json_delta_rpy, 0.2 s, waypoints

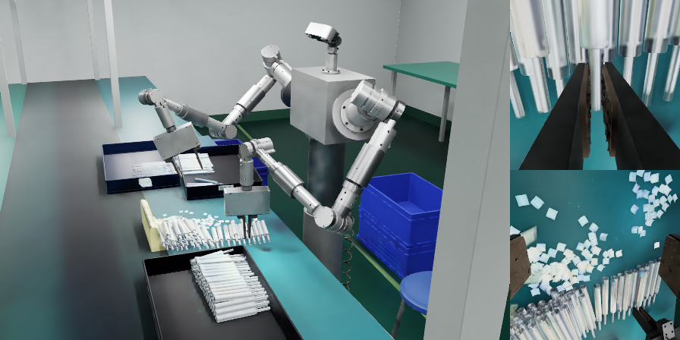R 442 -144 182, -35 8 -93, -91 21 36, 77. L 322 143 35, 0 -1 -100, -98 21 0, 6. Camera 853 1677 856, -32 -88 -34, -94 34 0

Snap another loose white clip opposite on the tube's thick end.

{"right": {"position": {"x": -0.9, "y": -0.8, "z": -2.0}, "rotation": {"roll": -0.3, "pitch": 0.1, "yaw": -0.2}, "grip": 1.00}, "left": {"position": {"x": -0.3, "y": 1.4, "z": -5.2}, "rotation": {"roll": 0.3, "pitch": -0.1, "yaw": -0.1}, "grip": 0.04}}
